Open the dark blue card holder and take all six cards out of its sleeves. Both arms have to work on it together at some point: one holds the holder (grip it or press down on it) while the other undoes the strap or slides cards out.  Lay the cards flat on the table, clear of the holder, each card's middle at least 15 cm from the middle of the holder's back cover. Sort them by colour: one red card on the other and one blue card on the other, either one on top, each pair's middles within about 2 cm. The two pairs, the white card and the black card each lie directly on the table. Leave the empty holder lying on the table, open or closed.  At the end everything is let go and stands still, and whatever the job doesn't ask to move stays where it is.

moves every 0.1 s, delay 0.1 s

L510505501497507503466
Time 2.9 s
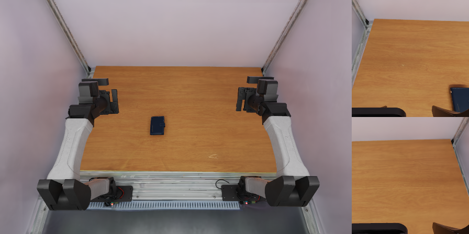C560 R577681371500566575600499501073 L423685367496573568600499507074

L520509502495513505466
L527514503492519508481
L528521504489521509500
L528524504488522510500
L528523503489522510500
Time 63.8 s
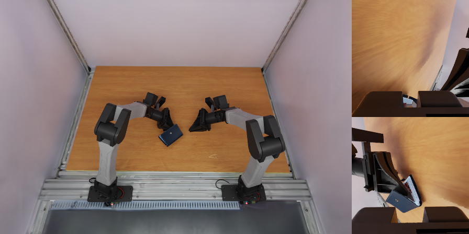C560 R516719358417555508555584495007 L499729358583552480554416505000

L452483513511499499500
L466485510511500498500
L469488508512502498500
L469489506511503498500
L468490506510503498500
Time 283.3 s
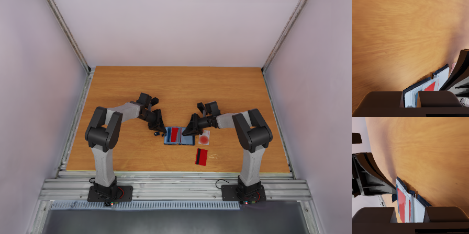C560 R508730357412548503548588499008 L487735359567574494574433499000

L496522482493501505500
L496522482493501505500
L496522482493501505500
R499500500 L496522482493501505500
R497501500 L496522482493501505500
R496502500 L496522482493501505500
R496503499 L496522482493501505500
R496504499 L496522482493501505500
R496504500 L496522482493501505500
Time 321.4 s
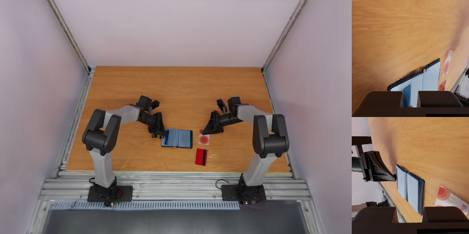C560 R532719353414551501551586501007 L488732352570570490570429497000

L502510495497500502500
L501509495497500502500
L499509496497499501500
L499509496497499501500
L498509496496500501500
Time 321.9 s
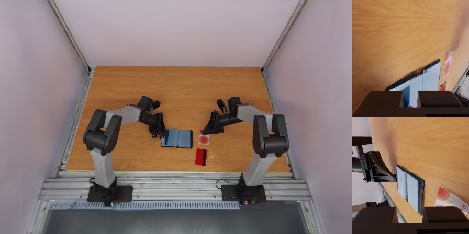C560 R532719353414551501551586501007 L489732352570571490571430497000

L498509494496500501500
L498508495497500501500
L498508495497500501500
L498508495497500501500
R485503500500501500493 L498508495497500501500
R470507499500502500493 L498508495
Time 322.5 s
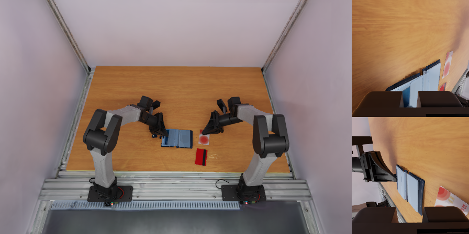C560 R532719354414551502551586502003 L489732352570571490571429498000

R471507493496502500500 L498508495
R469508483490503499500 L498508495
R467509488492505499500 L498508495
R474507490493505499500 L498508495
R472509487490505498500 L498508495
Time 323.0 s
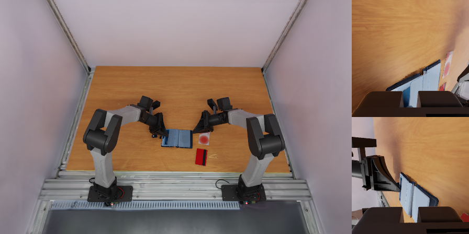C560 R519722356413549505549587508000 L489732352570571490571429499000

R470511490491505498500 L498508495
R474511491492504498500 L498508495
R477516489490504498500 L498507495
R481519491491505497500 L498507495
R482519491492504497500 L498508495
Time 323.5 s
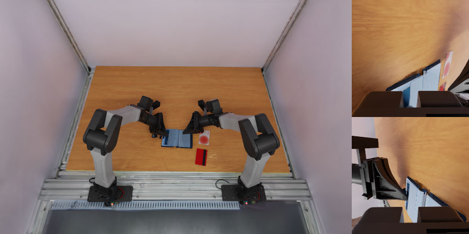C560 R507723356413548506549587506000 L489732352570571490571429499000

R485517489492504497500 L498508495
R489515491493503497500 L498508495
R494516491493503497500 L498507495
R497517492494502498500 L498508495
R499514493496502498500 L498507495
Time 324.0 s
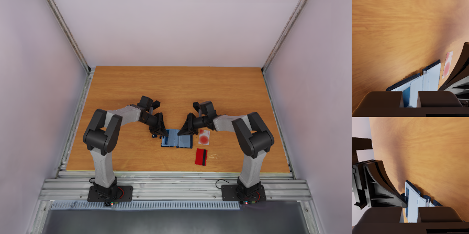C560 R501726355413550507550587502000 L489732352570571490571429499000

R501512491496501498500 L498507495
R501510490496501498500 L498508495
R501511490496500499500 L498508495
R502512490496500499500 L498508495
R502513489496500499500 L498508495
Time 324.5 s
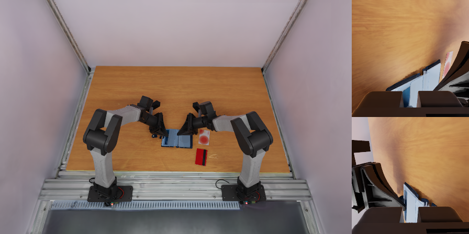C560 R501727356414550508550587501000 L489732352570571490571429499000

R503514489496500499500 L498508495
R504513489496500499500 L498508495
R504513489495500498500 L498507495
R505512490496500499500 L498508495
R505511490496500499500 L498508495
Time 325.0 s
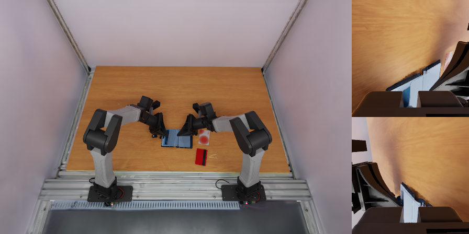C560 R501729356414550508550586501000 L489732352570571490571429499000

R505511490496500499500 L498508495
R504510490496500499500 L498508495
R504509491496500499500 L498508495
R504509491496500499500 L498508495
R504509491497500499500 L498508495
R503507492 L498508495
